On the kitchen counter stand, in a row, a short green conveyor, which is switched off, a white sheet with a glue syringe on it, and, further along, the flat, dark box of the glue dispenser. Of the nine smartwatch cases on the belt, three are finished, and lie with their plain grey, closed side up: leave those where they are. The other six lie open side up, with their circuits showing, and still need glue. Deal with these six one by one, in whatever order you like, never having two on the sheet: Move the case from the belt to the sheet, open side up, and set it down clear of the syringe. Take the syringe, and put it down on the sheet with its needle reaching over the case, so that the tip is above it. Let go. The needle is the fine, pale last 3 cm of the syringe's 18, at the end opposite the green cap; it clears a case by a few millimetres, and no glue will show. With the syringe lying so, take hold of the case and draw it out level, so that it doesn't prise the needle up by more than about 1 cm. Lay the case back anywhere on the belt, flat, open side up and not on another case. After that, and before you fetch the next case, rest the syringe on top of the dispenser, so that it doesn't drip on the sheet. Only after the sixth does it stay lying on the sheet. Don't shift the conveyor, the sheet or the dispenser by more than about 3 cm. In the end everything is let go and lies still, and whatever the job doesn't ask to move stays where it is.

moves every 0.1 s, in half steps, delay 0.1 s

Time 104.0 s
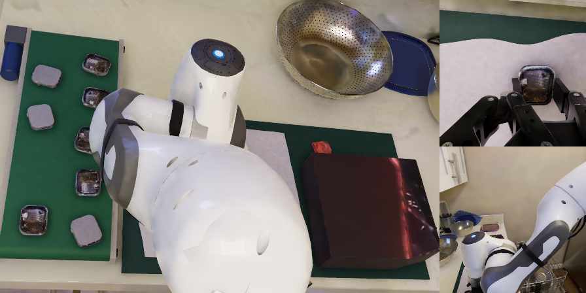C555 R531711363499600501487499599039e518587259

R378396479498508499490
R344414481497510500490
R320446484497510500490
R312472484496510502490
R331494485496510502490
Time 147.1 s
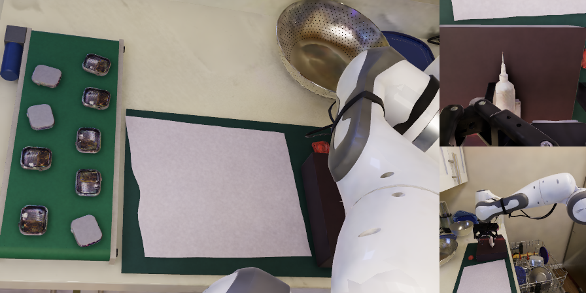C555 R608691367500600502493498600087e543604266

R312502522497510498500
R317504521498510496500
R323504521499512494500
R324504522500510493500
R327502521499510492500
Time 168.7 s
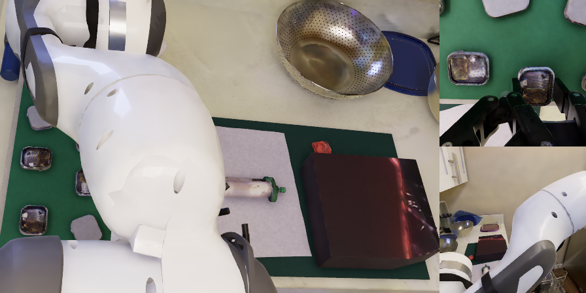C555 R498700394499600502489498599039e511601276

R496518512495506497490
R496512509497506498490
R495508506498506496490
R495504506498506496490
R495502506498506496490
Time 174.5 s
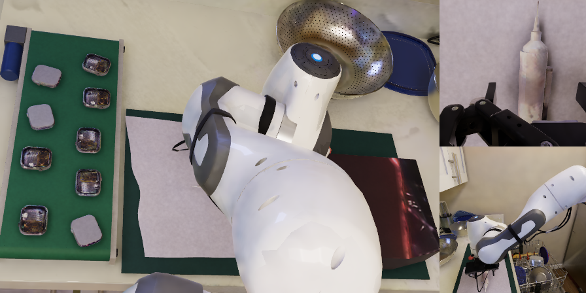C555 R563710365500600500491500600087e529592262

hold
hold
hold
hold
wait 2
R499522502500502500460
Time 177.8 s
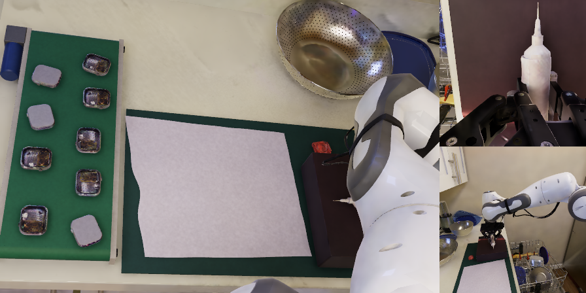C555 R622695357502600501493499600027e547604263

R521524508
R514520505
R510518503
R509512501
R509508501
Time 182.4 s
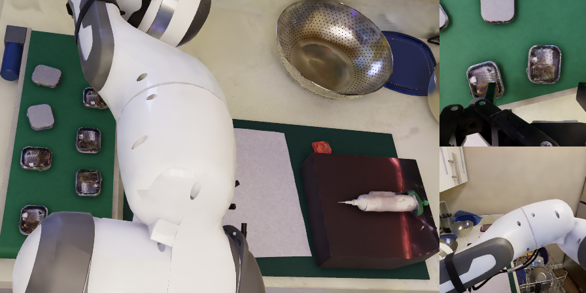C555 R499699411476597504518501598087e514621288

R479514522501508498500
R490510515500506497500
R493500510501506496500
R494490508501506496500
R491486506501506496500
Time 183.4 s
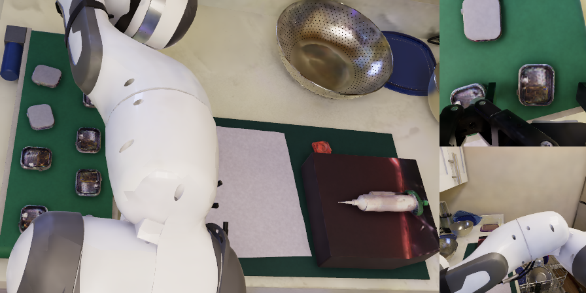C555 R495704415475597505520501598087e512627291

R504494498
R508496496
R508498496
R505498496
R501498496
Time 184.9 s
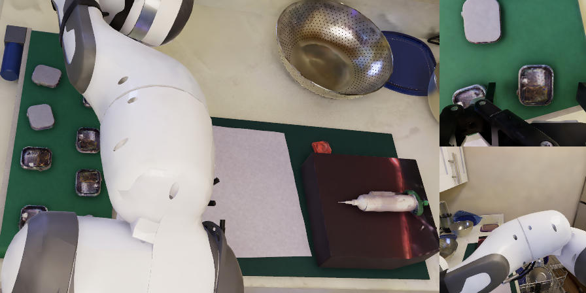C555 R495703414477597505521500598087e511626291

hold
hold
R502502501500500500460
R502504501500500500460
R502504501500500500460
R499504502500500500460
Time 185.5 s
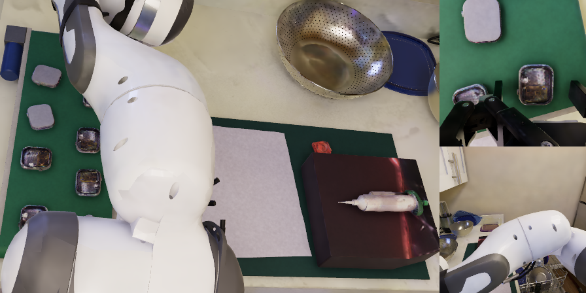C555 R495703414477597505521500598069e511626291

R499504502500500500460
R499504502500500500460
R499502502500500500460
R499502502500500500461
R502484501500500500461
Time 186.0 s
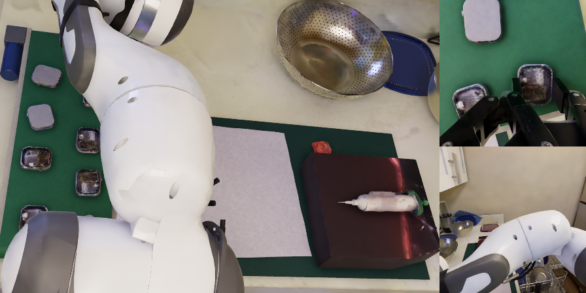C555 R495703414477597505521500598039e511626291

R504466498500500500461
R524448473500498500490
R543434450502494501490
R578450406499488502490
R600472370500480503490
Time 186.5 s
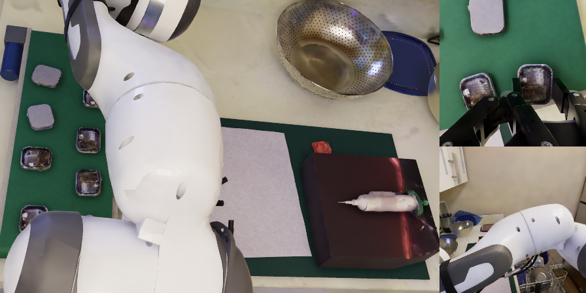C555 R499698412478597504520500598039e513620288

R610500347501474506490
R610520333501472506490
R603534325501470506490
R598538329502470504490
R586538345505474503490
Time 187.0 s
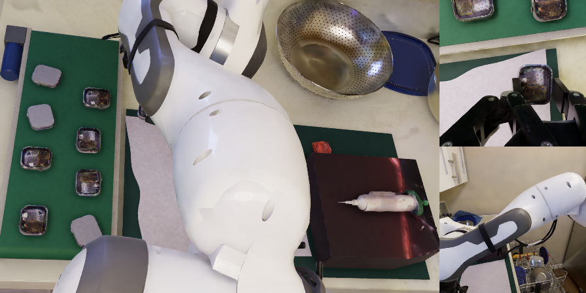C555 R524699387477597498506503600039e523601273

R579536362508478503490
R557534393508482503490
R540534420508486503490
R520530455509490504490
R508528479509494504490
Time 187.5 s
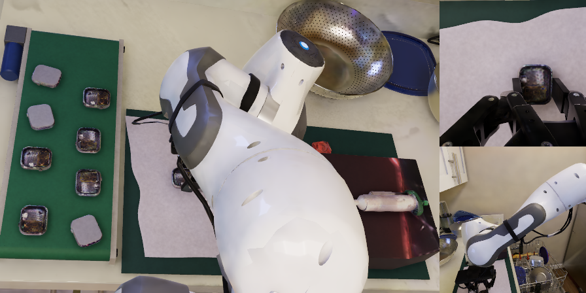C555 R539709363477597494494504600039e527592262

R500520497510496503490
R498514506510498503490
R496508512509498501490
R497506515508498503490
R497506515508498503490
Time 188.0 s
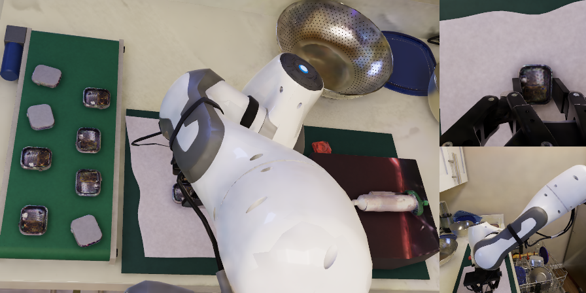C555 R540713360477597495493504600039e528591261

R497506515508498503490
R497506515508498503490
R497506515508498503490
R497506515508498503490
R497506515508498503490
R497506515508500503490
R497506515506500502490
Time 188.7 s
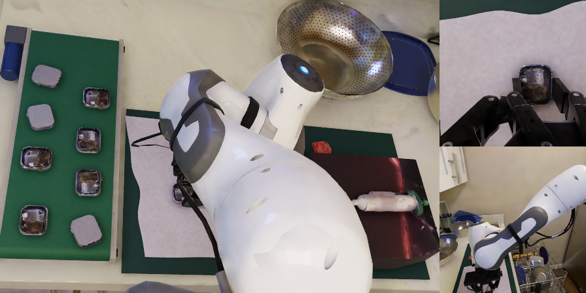C555 R540713360477597495492503600039e528591261

R497506515506500502490
R497506515506500502490
R498500506502500501540
R500494500500500500540
R510484500500500500540
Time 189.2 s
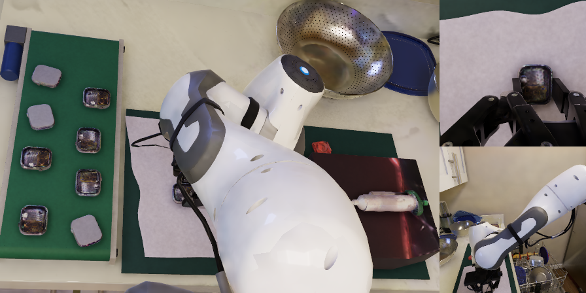C555 R540713360477597496492503600042e528591261

R520472502500500500540
R558458502501500498532
R592448502501498496523
R631442503503496492513
R657442504503496490500
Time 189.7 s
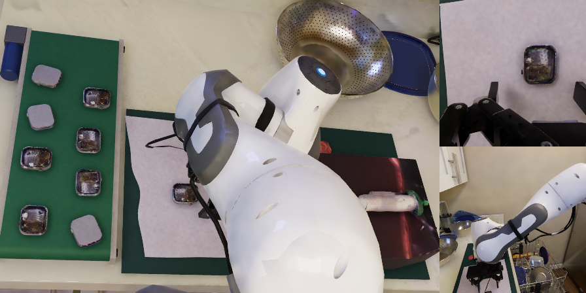C555 R548710359479598496494503600085e529590259

R669446505502494487500
R672448508502494487500
R672454515502494484500
R672460518502492484500
R672464520502492484500
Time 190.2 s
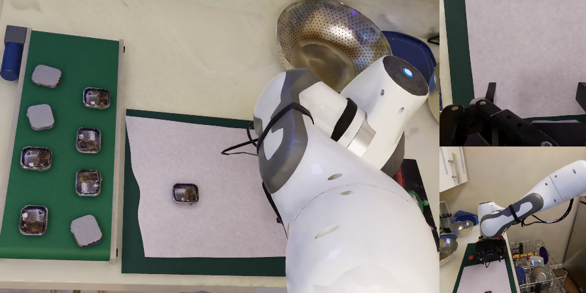C555 R580700356489599498493501600087e534592257

R674466522502492487500
R671470522501494488500
R667472521501494488500
R641482523500496493500
R619488524501496496500
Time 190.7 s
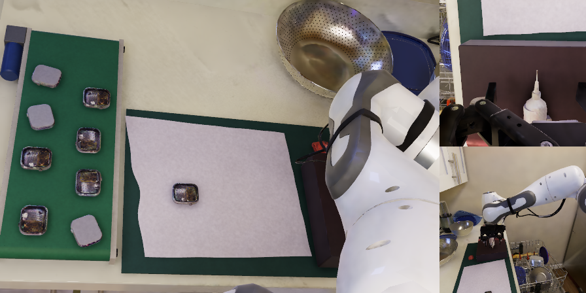C555 R611693355498600500491500600087e542598260

R587500523
R567506523
R542512520
R528516520
R517510517
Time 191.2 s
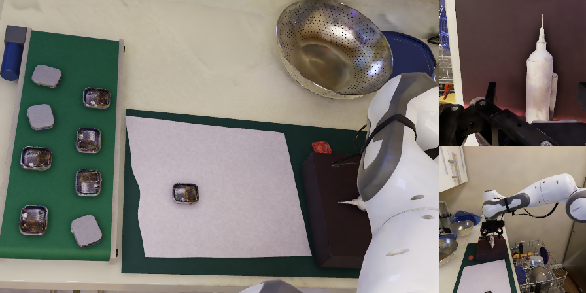C555 R623694356500600501491499600087e548606263

R512504514
R512498511
R512496511
R510496510
R510498510
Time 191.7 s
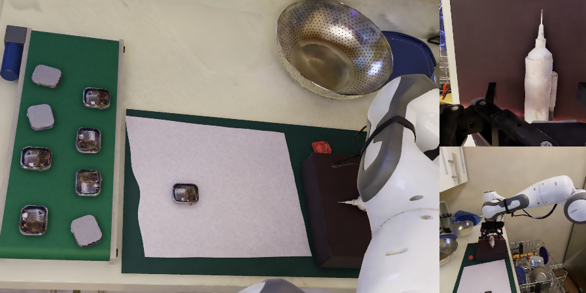C555 R624695357499600501491499600087e549607264

R509498511
R506496512
R505496511
R501496506
hold
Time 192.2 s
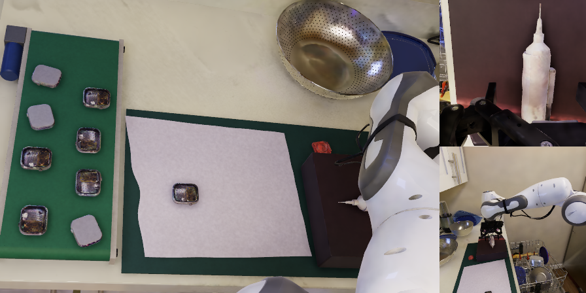C555 R625695358500600500490500599087e550610265

hold
hold
hold
R498520499500500500460
R500540497500500500460
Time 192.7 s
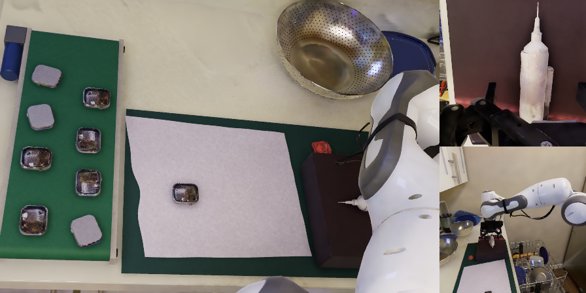C555 R626695358500600500490500599085e550610265

R500538497500500500460
R500528500501500498460
R502512501502500497460
R503500502502500497460
R500498503502500497460
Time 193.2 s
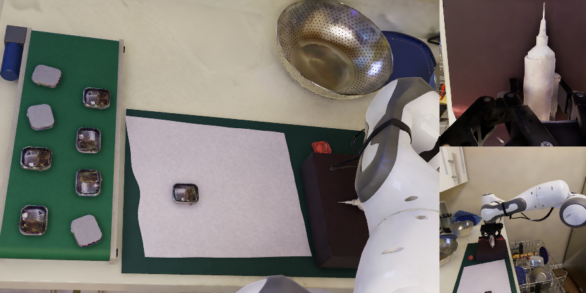C555 R625699358499600499489501599040e551612266

R500498503502500497464
R500498503502500497472
R500498503504502498472
R495482504504502498472
R488466503
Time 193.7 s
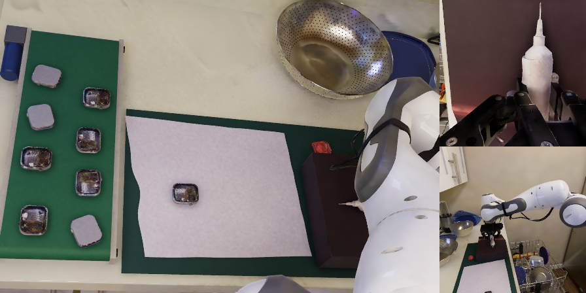C555 R625699358499600499489501599027e551611266

R444454502
R404446503
R352456500
R320468497500506500490
R302484488498508499490
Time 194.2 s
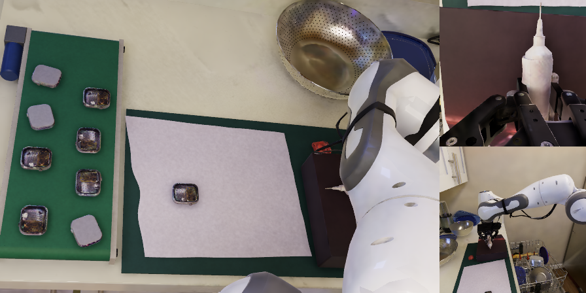C555 R613693363500600500487499599027e545605264

R298494480498510499490
R304510475498510499490
R312524474500510497490
R346552471500510497490
R376574470501510496490
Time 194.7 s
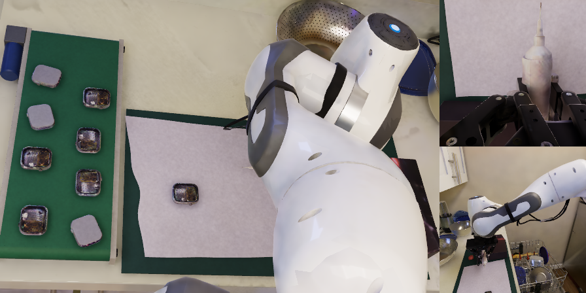C555 R576694366499600500489500599027e532593261

R423582470501510496490
R457580471501508498490
R482562477501508498490
R496548485501508498490
R501536491501508498490
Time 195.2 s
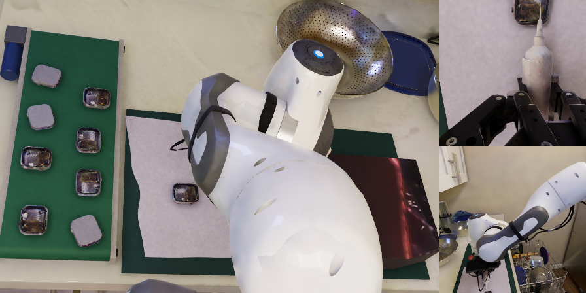C555 R562708363499600499490501599027e528591261

R503530495501508498490
R505524496501508498490
R505520496502506497490
R505514496502506497490
R506508495501506498490
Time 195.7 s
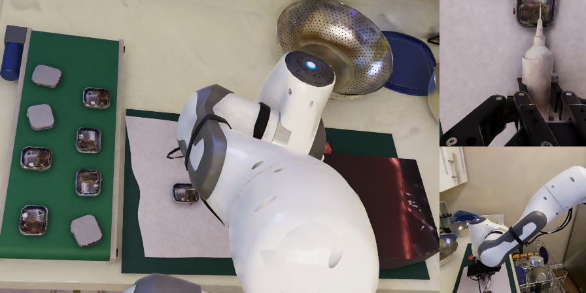C555 R561713363499600499490501599027e529592262

R505506494501508498490
R505504494501508498490
R503504495501508498490
R503504495
R502502497
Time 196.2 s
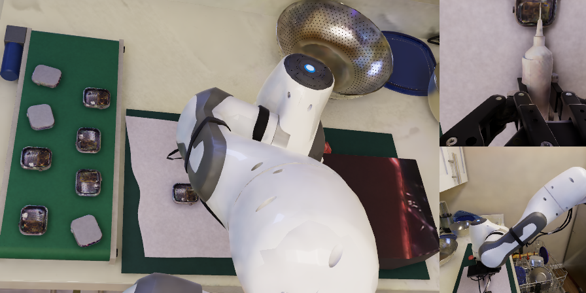C555 R562713363500600499492501600027e529592262

hold
hold
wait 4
R500496497
R500496497
R500496497
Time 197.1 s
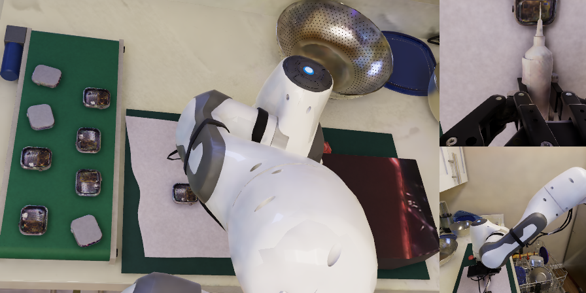C555 R562714363500600500493500600027e528592262

R500498497
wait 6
R502498501500500500540
R500494503500500500540
R484496501500500503540
R470498498499500504540
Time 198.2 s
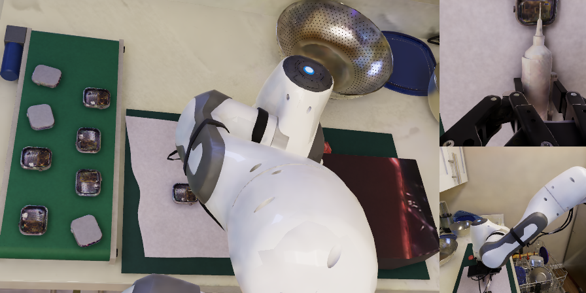C555 R562713363501600500493500600039e528592262

R436502493499500512540
R407504490499500519534
R401502488499500522525
R406500487499500522515
R428500488499500519506
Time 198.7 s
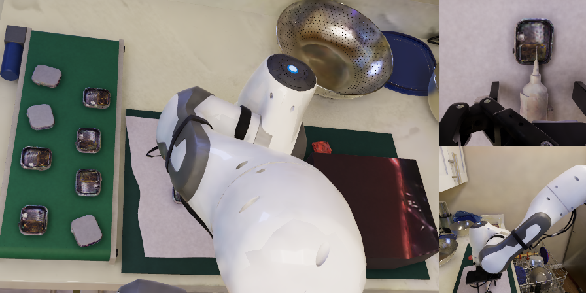C555 R550714362494600499493500600084e526590261

R444498489500500514500
R459498492499500512500
R467498494500498510500
R475498497499498509500
R481498499500498507500
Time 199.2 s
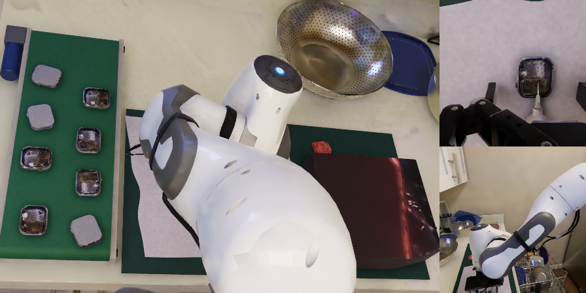C555 R542714360489599499493500600087e525589259

R486498500500500507500
R487498501500500507500
R487496501500500507500
R488496499500498507500
R491496499
R494498498
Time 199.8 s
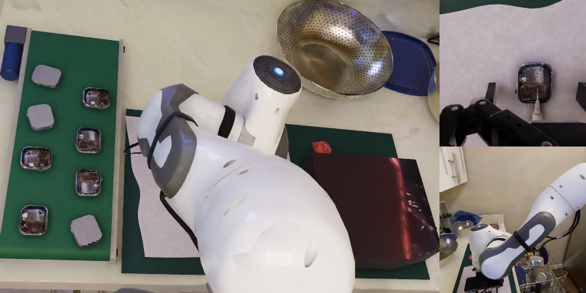C555 R541714360488599499494500600087e525589259

hold
hold
hold
hold
hold
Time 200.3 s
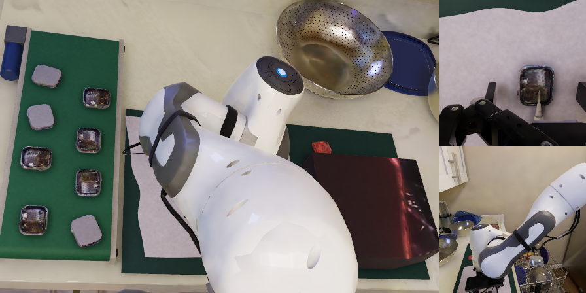C555 R540714360486599499493500600087e525589259

hold
R502500501500500500460
R502502501500498500460
R502502501500498500460
R502502501500498500460
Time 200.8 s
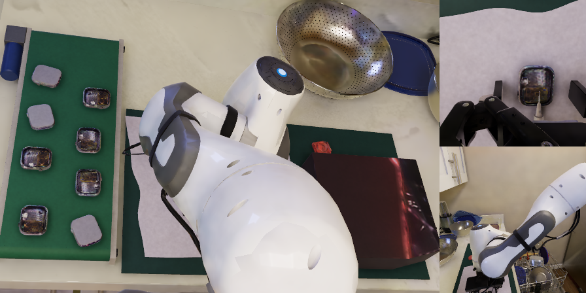C555 R540714360486599499492500600069e525589259

R502502501500498500460
R502502501500500500460
R502502501500500500460
R500502500500500500461
R486498500500500500461
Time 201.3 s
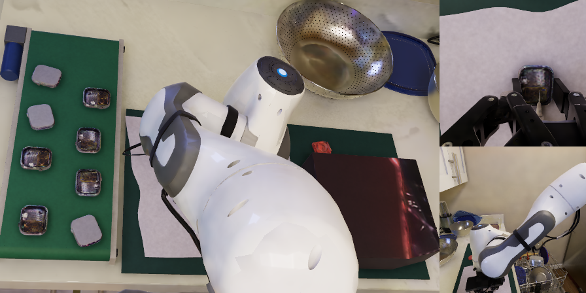C555 R540714360486599499491500600039e525589259

R471494499500500500461
R455494497
R443492494
R444472489
R448450487500506497490
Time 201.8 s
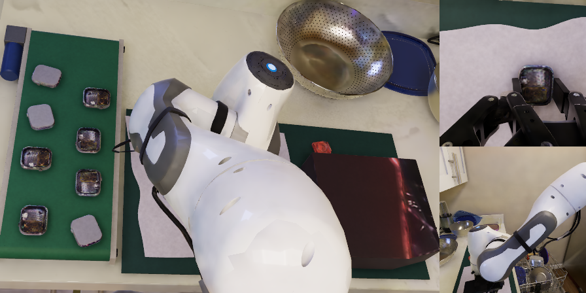C555 R535713361485599499489500599039e524589259

R446428513500514497490
R442414537501522496490
R426420582500532497490
R413434617500540497490
R408456646498546499490
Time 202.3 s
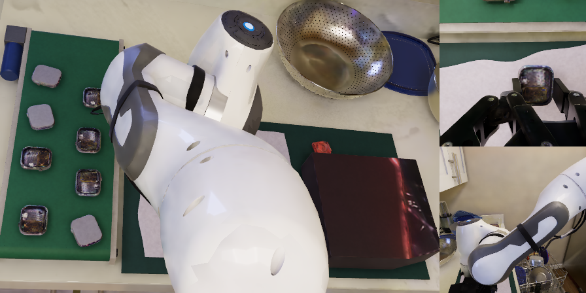C555 R523699367485599501498499600039e519587258

R409480664497550498490
R416500676497552498490
R420510684495554497490
R430524674495548497490
R435532663498540496490
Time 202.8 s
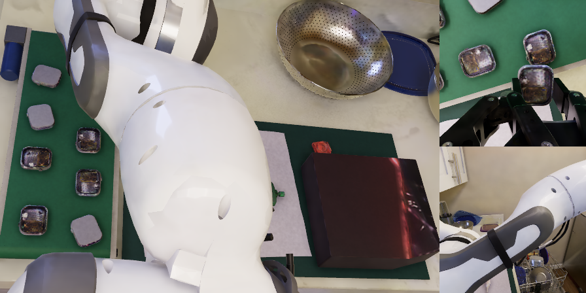C555 R504691393485599504526500596039e515598272

R452546635499532494490
R465556610499524494490
R482558580499518494490
R490556559502512494490
R498548540502510494490
